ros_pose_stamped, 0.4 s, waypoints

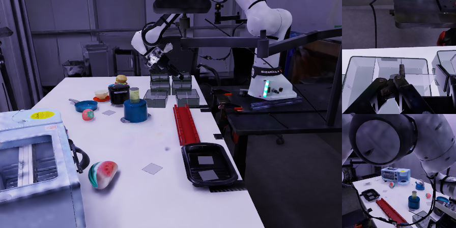R 366 -278 103, -77 8 -63, 7 100 5, 49. Camera 500 1313 534, -4 -92 -38, -100 5 0
pose: {position: {x: 0.3662, y: -0.2775, z: 0.1034}, orientation: {x: -0.020, y: -0.904, z: -0.035, w: 0.426}}
gripper: {position: 0.0494}

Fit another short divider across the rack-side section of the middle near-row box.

pose: {position: {x: 0.3681, y: -0.2774, z: 0.0974}, orientation: {x: -0.024, y: -0.905, z: -0.036, w: 0.423}}
gripper: {position: 0.0350}
